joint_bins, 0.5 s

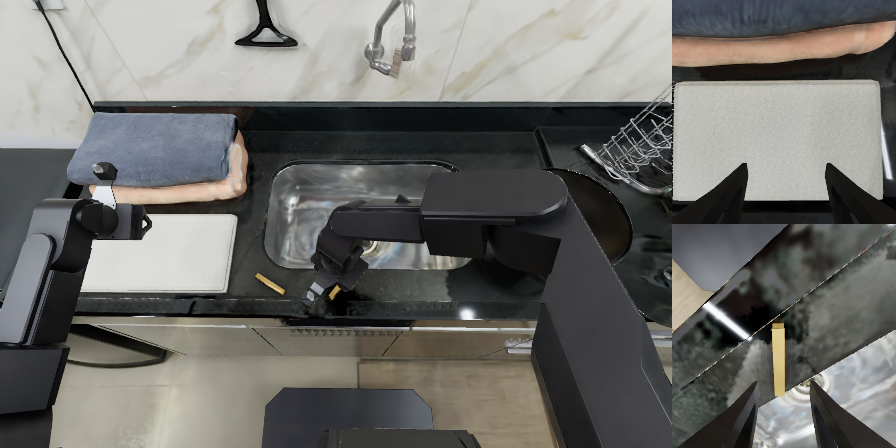R joints -76 2 111 -73 -36 58 39, 384 41 210, 0 1 -100, 60 80 0, 39. L joints 20 -51 -8 88 51 4 -77, 454 468 315, 42 1 -91, 1 -100 0, 59. Camera 132 35 931, 47 2 -88, 2 -100 -1

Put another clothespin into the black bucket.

136 128 130 131 138 124 124 101 128 128 128 128 128 128 128 152
